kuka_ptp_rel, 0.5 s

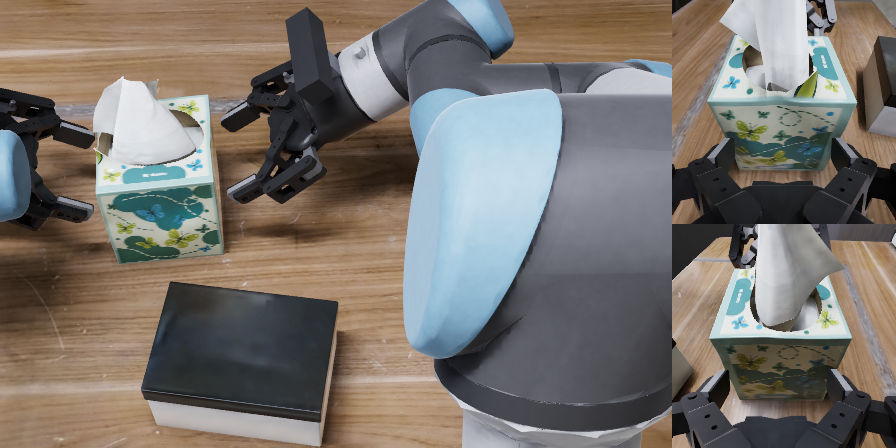R joints -181 -54 96 -123 -35 -101, 622 70 93, -7 82 -57, 100 8 -1, 85. L joints -177 -56 103 -138 -145 88, 611 218 89, 6 -81 -58, -100 -8 1, 85. Camera 5 -3 879, 56 -3 -83, -5 -100 0

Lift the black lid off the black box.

R: PTP_REL {A1 -7.76, A2 -16.57, A3 21.58, A4 -2.63, A5 1.99, A6 -2.53}
R: GRIP(84.9)
L: PTP_REL {A1 1.58, A2 -8.70, A3 9.36, A4 9.35, A5 3.27, A6 12.85}
L: GRIP(84.9)
